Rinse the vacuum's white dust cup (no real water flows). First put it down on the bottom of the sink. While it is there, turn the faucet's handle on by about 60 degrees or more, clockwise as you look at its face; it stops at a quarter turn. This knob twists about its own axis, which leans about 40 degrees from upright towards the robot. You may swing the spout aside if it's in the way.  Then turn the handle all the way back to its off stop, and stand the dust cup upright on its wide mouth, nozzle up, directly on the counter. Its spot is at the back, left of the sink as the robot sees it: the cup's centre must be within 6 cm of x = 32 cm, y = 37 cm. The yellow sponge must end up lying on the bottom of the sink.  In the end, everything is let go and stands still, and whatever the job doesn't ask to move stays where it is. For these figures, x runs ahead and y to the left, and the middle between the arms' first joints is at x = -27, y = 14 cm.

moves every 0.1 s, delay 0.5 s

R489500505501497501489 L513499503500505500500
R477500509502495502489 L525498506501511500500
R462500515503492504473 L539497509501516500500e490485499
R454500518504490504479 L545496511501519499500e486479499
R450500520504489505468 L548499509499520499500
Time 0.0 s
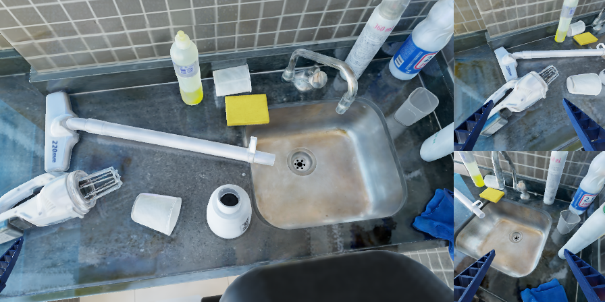C570 R609638288461560570587498550101e621613179 L404637264521556580597500474101e417630163

R450499520504489505478 L549498510500519500500
R450499520504488505467 L551497510500520501500e480482514
R450500519505488504478 L552496509500520501500e477477516
R451500519505489504469 L552499507499520501494
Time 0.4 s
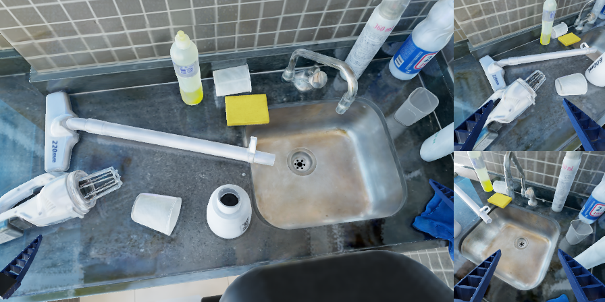C570 R598638293454556568583499556078e623615183 L415636267535555576591500459101e415627164

R450500519504489505479 L554498508499520501494
R454501521503491504482 L555497508499520502493
R459503522502493503492 L556497506499520503500
R464504523501496501491 L558497505498520504492
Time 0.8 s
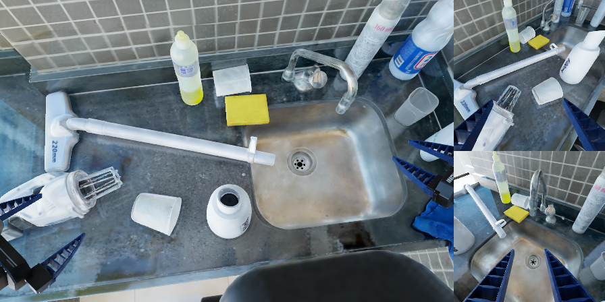C570 R579637301440549564573501568039e628617194 L435634270554555564576500435101e407621169

R468505523501498500500 L559497504498520504494
R476504518 L556498503498519504492
R484504513 L552499502498517505494
R492501507 L535500502498512505494
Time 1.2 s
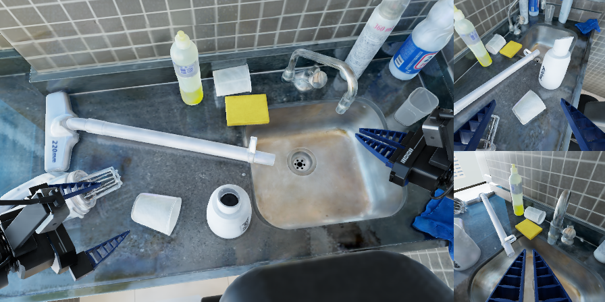C570 R561638310430542558564500577007e632618208 L457634273568557546555501417094e397612183

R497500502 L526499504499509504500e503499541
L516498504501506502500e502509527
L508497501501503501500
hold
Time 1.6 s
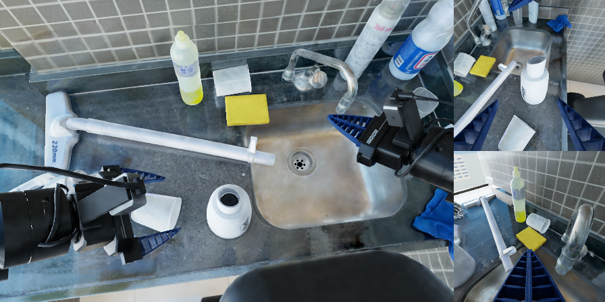C570 R550640319428541557562500579000e634614222 L480632274575561525531500405084e391594204

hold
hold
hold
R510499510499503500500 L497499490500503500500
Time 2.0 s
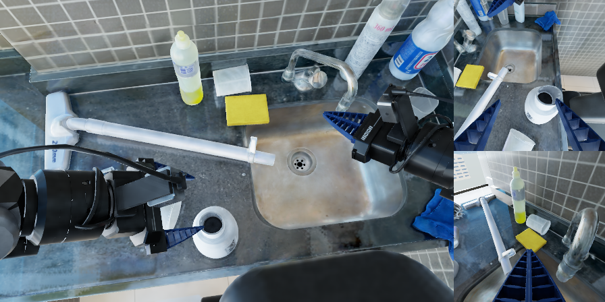C570 R549640320428541556562500579000e634614225 L489632275575564516521500402080e392589217

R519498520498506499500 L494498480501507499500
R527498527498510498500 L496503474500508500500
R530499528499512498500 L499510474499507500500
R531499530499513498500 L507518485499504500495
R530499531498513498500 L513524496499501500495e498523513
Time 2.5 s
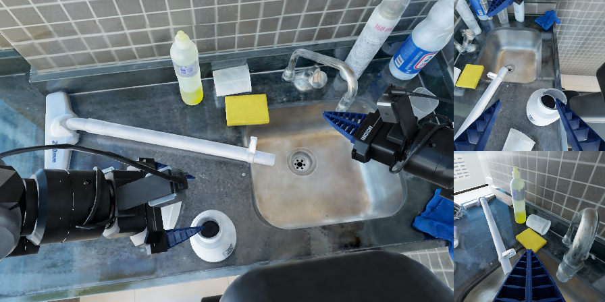C570 R549640320429541557562500578000e635613225 L489632274575564516520500402080e392588217

R527499533498512498500 L518525500500501500494e499530519
R524499535499512498500 L519524500
R522499536499512498500 L515519500
R520499536498512498500 L512515500
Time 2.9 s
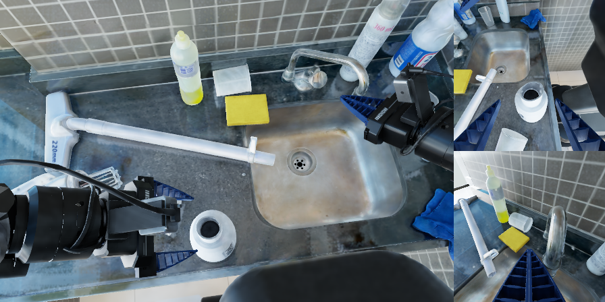C570 R560640330438544565573501568000e635610227 L488634266576564509510501401079e392586213

R515499528498510498500 L507508500
R509498521499507499500 L503502499
R503498510 L501499499500500499460
R501499504 L501499499500500499460
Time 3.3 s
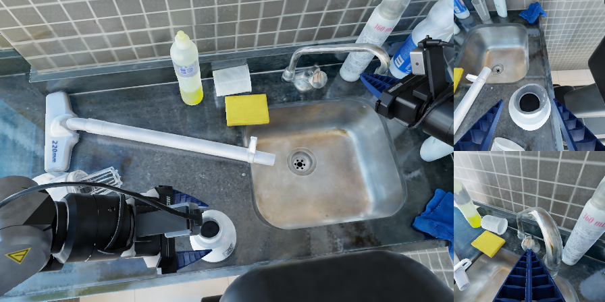C570 R571640344452547574584501554000e635606233 L494644266576564508510501401072e392595218

L500500499500500500461
L500500499500500500477
L500500500500500500477
L500500500500500500477
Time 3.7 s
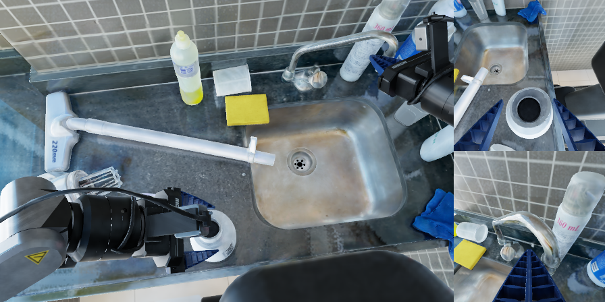C570 R577640354463550578590501543000e633607240 L496647266576564508510500400066e392599221

L502490502
L504481504
L506470508
L507465510
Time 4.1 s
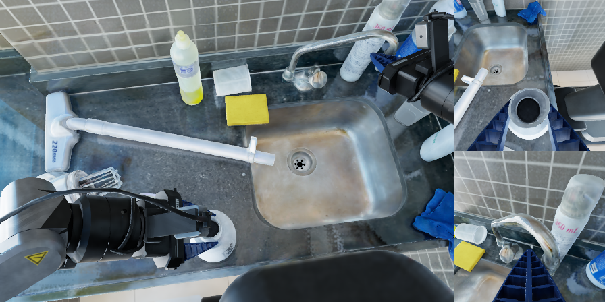C570 R577639354463550578591501543000e633607241 L496647266577564508510500400044e392599221

L506471509
L504479506
L502490503e502503507
L501496502e501505504
hold
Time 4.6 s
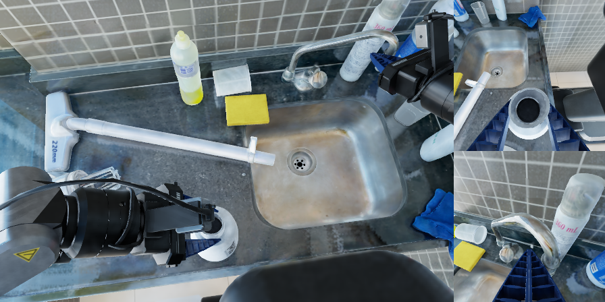C570 R577639354463550578591501542000e633607241 L498639267576564507510499400044e393597223

hold
hold
L511499507500499500490
L521499512500497500490
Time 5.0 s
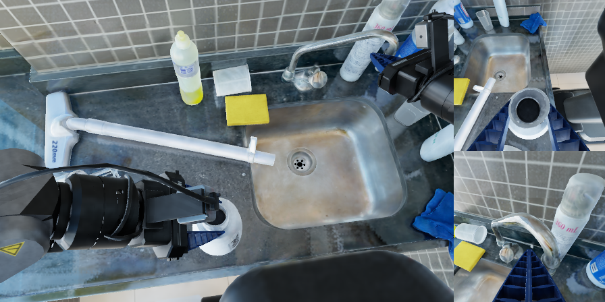C570 R577639354463550578591501542000e633607241 L499632269576564508510500400044e394596227

L535498519501496500490
L545499525501494500490
L552498528501494500490
L554498528501494500490
L554498528501494500490e549510551
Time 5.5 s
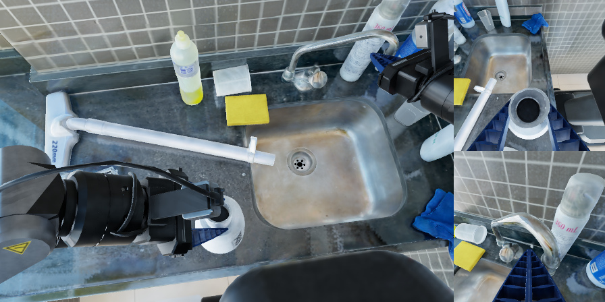C570 R577640354463550578591501542000e633607241 L502632271576564509512500401044e396598232

L554499528501494500490e553510545
L555498529500493500490
L554499529500493500490
L554502529501493500490
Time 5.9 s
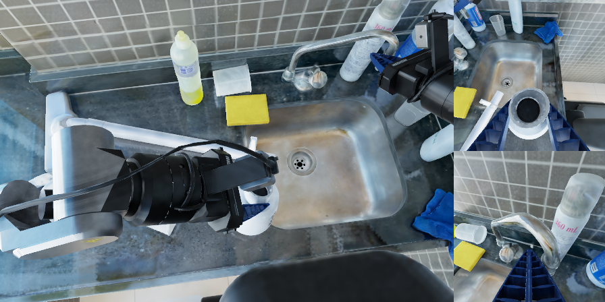C570 R577640354463550578591501542000e633607241 L520632281575564517522499403044e408600251

L553506528501493501490
L543524522501495501490e547518511
L533540518500496500490e535531503
L516557508498497500490
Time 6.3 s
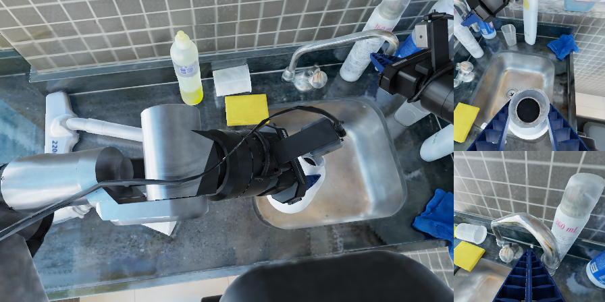C570 R577640354463550578591501542000e633607241 L542632293573564525533499406044e429603267

L506560502
R497501497501497495514 L500564499
R495501494503494490507 L499563498
R490502490505489481513 L499563498e502540483
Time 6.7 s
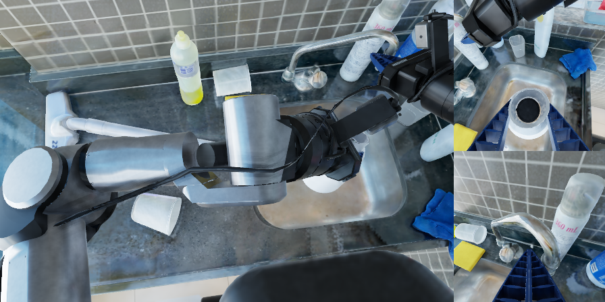C570 R577640354463550578591501542000e633607241 L561638304570564532541501409044e449606274

R487504487506487475507 L500562498e504539481
R483504484507484470519 L500552498
R480503483508482467515 L500542498
R480505485508480467521 L500528499
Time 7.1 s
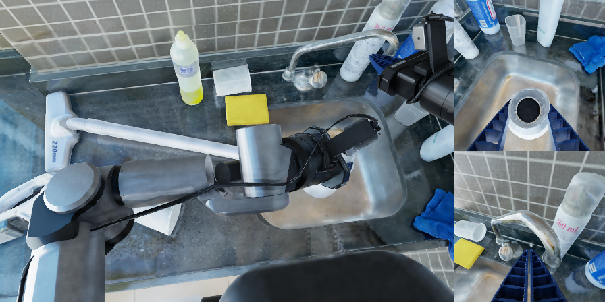C570 R577640353463551578589496545005e633606241 L564662305569564533543500410044e452621270

R480506488507480467514 L500520498
R483509495506479468520 L501513500
R480510501505477469513 L501513499
R484515508504477470518 L501507500
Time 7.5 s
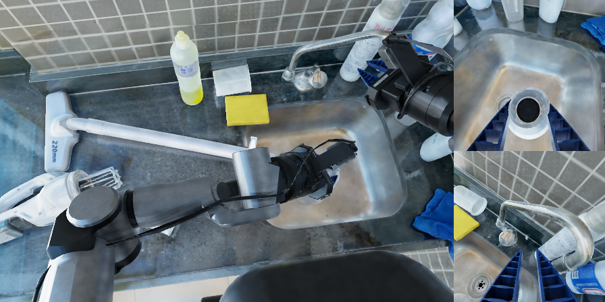C570 R572642348470558575570460559023e633602243 L564684305569564533543500410044e453633264

R484517512503476470512 L500503499
R487519515503477471517 L501499500500501500514
R486519516503478472511 L501499500500501500511
R489516513502482477512 L500499500501500500529
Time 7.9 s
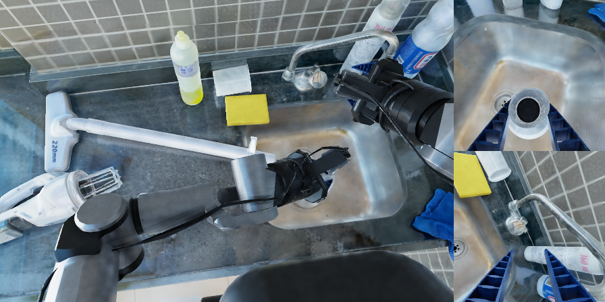C570 R566647345478566572523431569048e630602250 L564692305569564533543500410044e454637262

R490512511501485481507 L499501500501500500521
R494507508501490488506 L500501499500500500512e499493505
R495504505500494493500 Le499492506
R498501503500497497500
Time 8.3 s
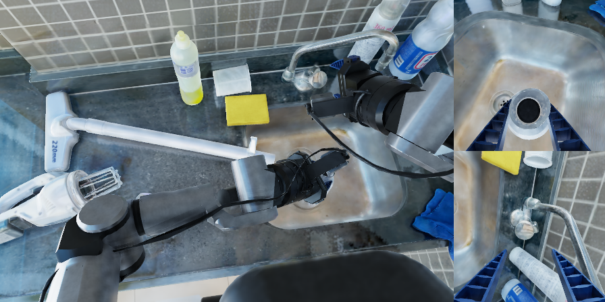C570 R561655349485572568467431565068e623606260 L564693305569564532543499410050e454637262

R498500501
hold
hold
hold
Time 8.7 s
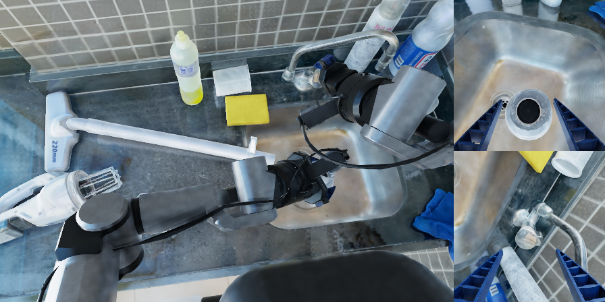C570 R558660353490574566440442556078e617609266 L564693305570564533543499410074e454636263

hold
hold
hold
R498507506
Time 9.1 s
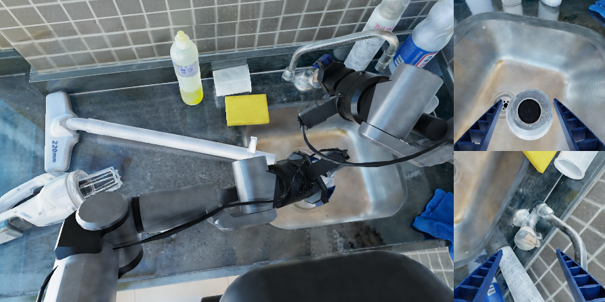C570 R558660353490575566438443555079e617609267 L564693305569564533543500410074e454636263

R496514511
R496520514500501500494
R496522515500501500494
R496520513500500500493
R497516511
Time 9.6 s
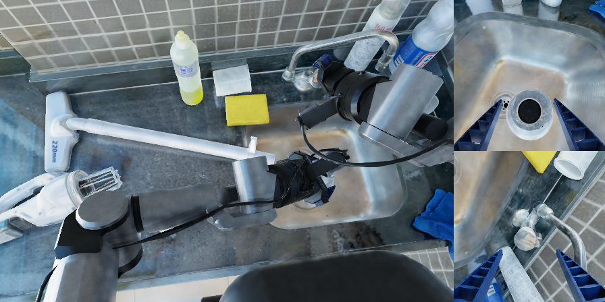C570 R558660354490575566438443555079e616610267 L564693305569564533543500410074e454635263

R498508506500500500467
R500503502500501500469
R500500501500500499481
R499499501501500500489
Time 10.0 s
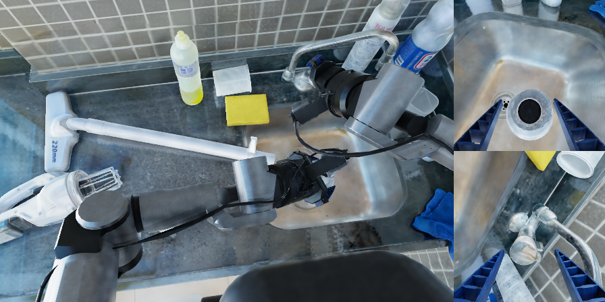C570 R556668360490574566439443555074e613614269 L564693305569564533543500410074e454635263

R499499501501500500489
R499499501501500500489
R500498501500504503490
R500498501499507507490
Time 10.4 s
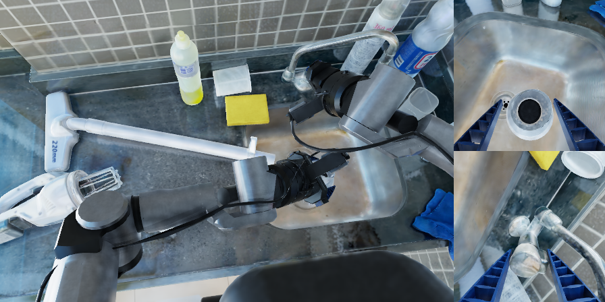C570 R556671361490575566439443555052e611616270 L564693305569564533543500410074e454635263

R500498502498515514490
R501498502497522520490
R502499502496528525490
R502499501495532528490
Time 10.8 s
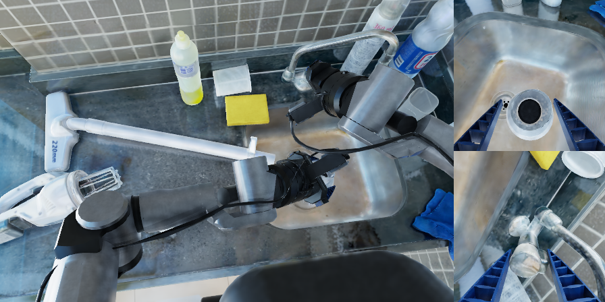C570 R556671361490574566440443556052e610617270 L564693305569564533543500410074e454635263

R503499501495533529490
R504500501495533529490
R504500500496529526490
R504501500496525522490
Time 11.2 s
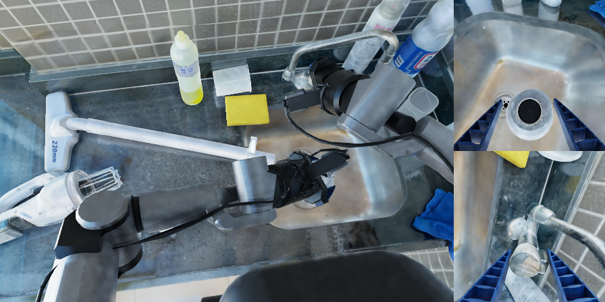C570 R556671362490574566470434569052e609621269 L564693305569564533543500410074e454635263

R504501499497518515490
R503501499498512509490e500500500
R503501499499506504490e503496501
R503501499
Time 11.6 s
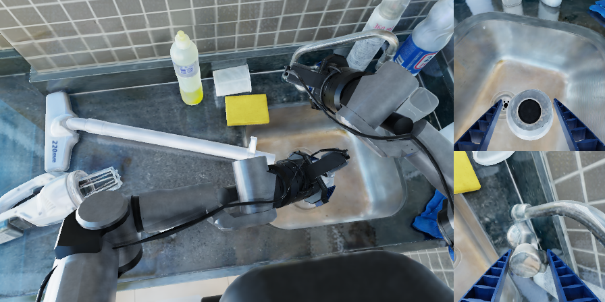C570 R556670362490574567532439573052e606628268 L564693305569564533543500410074e454635263

R503501499
R503501499
R503501499
R503501499
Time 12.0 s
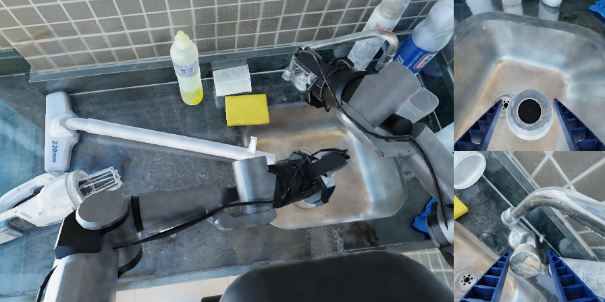C570 R556670362490574567560451563052e604632267 L564693305569564533543500410074e454635263

R503501499
R503501499
R504502498499497496490
R506503498499493492490
R505503498500485484490
R505502499502478478490
R504502499503472473490
R503502499504468470490
R503502499504466469490
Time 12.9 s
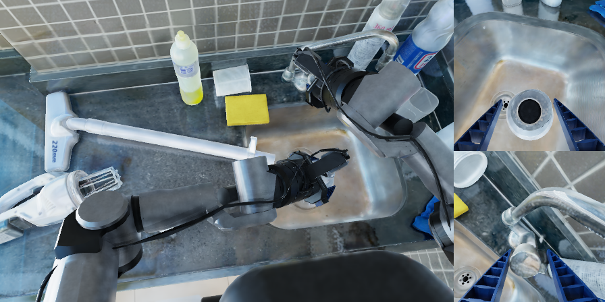C570 R556670362489574567556449565052e605630267 L564693305569564533543500410074e454635263

R503502499505466469490
R502501499504470472490
R502501499504474476490
R502501499502482483490
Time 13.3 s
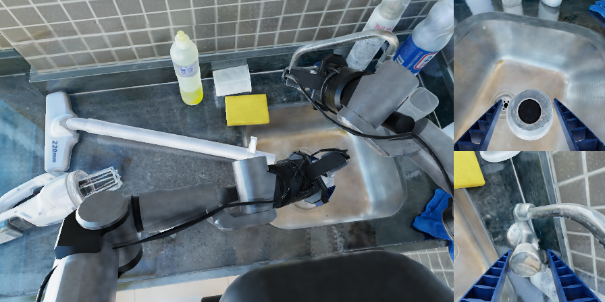C570 R556671362490574566510435575052e607625268 L564693305569564533543500410074e454635263

R502501500501489489490
R502501500500495495490
R502501500
R502501500
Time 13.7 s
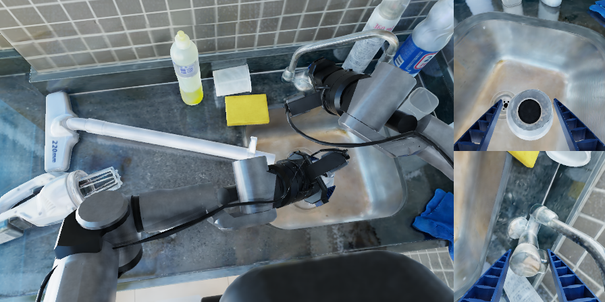C570 R556671361490575566449439561052e610618270 L564693305569564533543500410074e454635263

R502501500
R502501500
hold
hold
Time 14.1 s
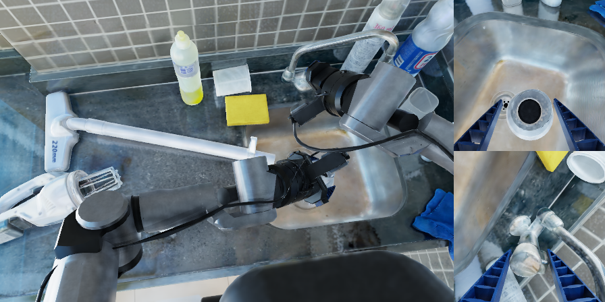C570 R556671361490575565434446552052e611615270 L564693305569564533543500410074e454635263

hold
R501500500501500499524
R501500501502501499524
R502491492501501500517
R501481483
R505472481501505507496
R506471480501509513500
R509476483500512515491 Le500495504
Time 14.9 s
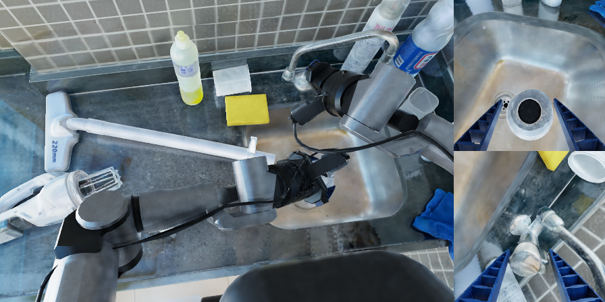C570 R556671362491575566433446551064e611615270 L564693305569564533543500410074e454635263

R508480486500513516493 Le500494504
R510477485500517522485 L499500500500501501480
R511473482500521528488 L500500500500500500480
R514471484499523532479e521497470 L500500501500500500469
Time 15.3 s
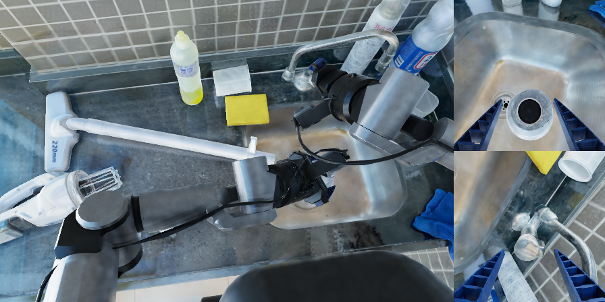C570 R557664355489574566440442555072e616612267 L564693305569564533543500410074e454635263

R515473486497523534485e519499469 L500501499499500500479
R517478494494523535477 L500500499500500500473
R518482501492522535484 L500500500500500500476
R519485509490521535477 L500500499500500500477
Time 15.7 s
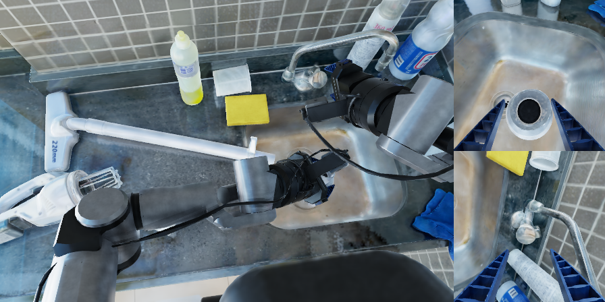C570 R560654348483570569473429565058e623609259 L564693305569564533542500409061e454634264

R519487514490519534484 L500500500500500500477
R516490514492516529486 L500489500
R513492511493513523493 L500478500
R508495507496508515492 L502464501
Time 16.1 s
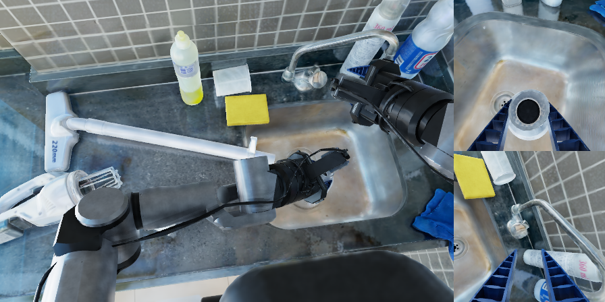C570 R565644344473563572532435569031e630608248 L564693305569564533543500410044e454633264

R506496505498505509500e498511498 L502458501
R503499502499502504500 L502464502
R501498501 L501474502
R501499501 L500488501
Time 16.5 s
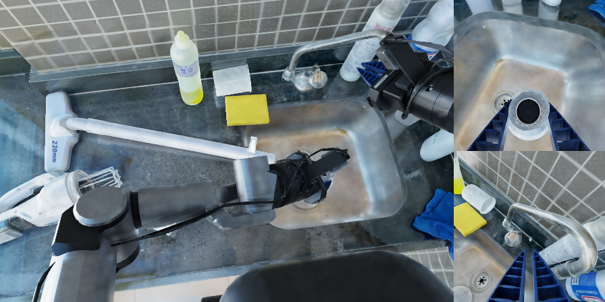C570 R571640348463558572571467563007e631611243 L563691305569565533543500410044e454632265

L501494500
hold
L501498501
L501498501
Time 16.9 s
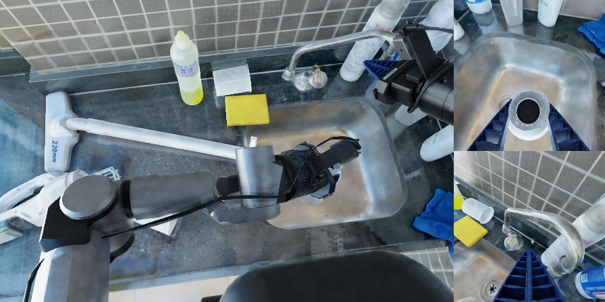C570 R573639349460556572577478560000e631614242 L564678305569565533543500410044e452626268

L501498501
hold
hold
hold
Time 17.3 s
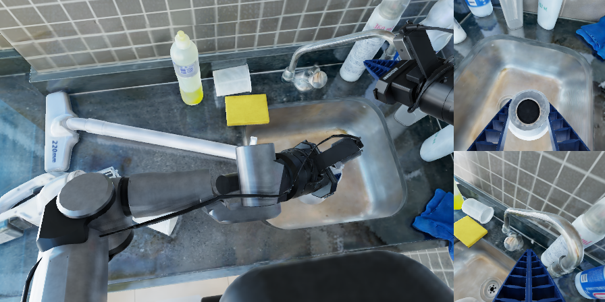C570 R573639349460556573577478560000e631614242 L564676305569564533543500410044e452625269

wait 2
L500488500
L500475500
L500456501
L499445501
L500436501
L500434501e504474507
L493436503501499499490e499477505
L485438503500498499490
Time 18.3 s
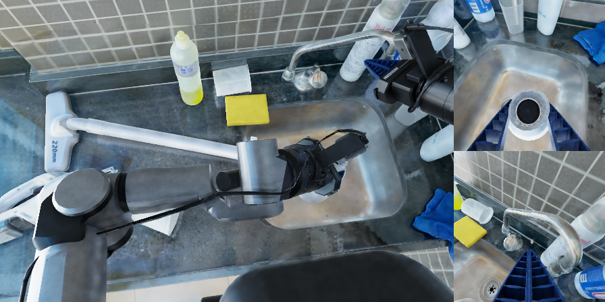C570 R573639349460556573577478559000e631614242 L564669305569565533543500410044e452621270

L464456507500495500490
L448472510501493500490
L438490511500492500490e453505485
L436496511500491500490e453511481
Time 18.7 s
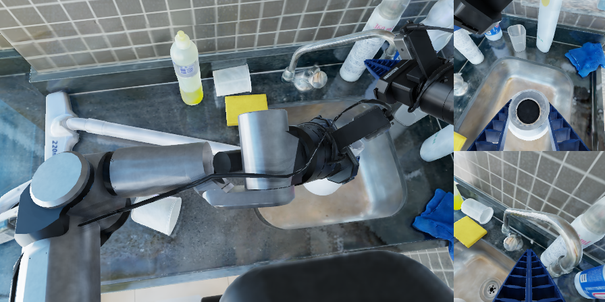C570 R573639349460556573577478559000e631614242 L563645305569565533543500410044e451610273

L436501511499491500490
L436500511499491500490
L435500511500491499490
L435499511500492499490
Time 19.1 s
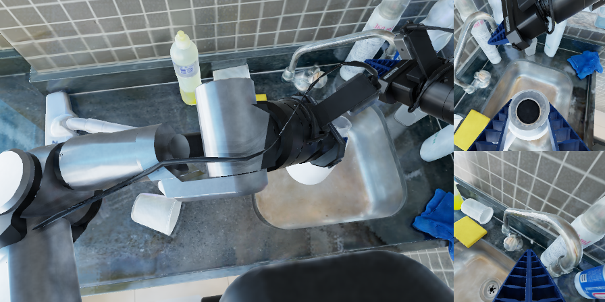C570 R573639349460556573577478559000e631614242 L547629308567564538549501413044e441603272

L435501511499491500490
L436500511500491500490
L436500512500491500490e472503465
L435500513499490500490e477504467
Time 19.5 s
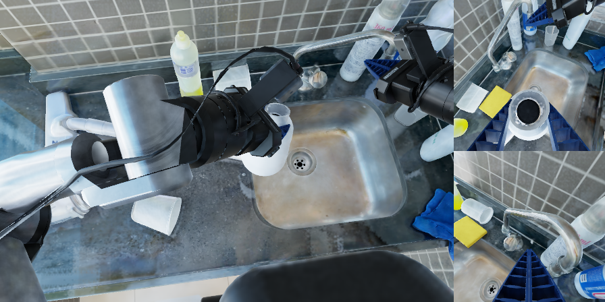C570 R573639349460556573577478559000e631614242 L522628313561564546560500420044e422605263

L437501518499489499490
L438502523499489500490
R489502494498496497514 L441503530499488500490
R478505489496491493513 L444503534500487499490
